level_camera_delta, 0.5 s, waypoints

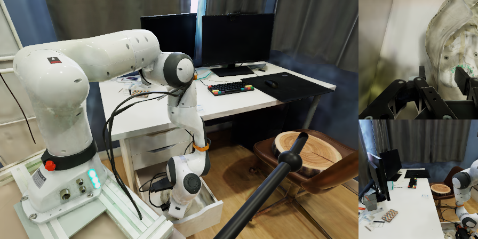R -43 866 621, -27 89 38, 84 2 55, 46. Camera 523, 0 52 86, 100 0 0

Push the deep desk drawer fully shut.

R500420502502502499526
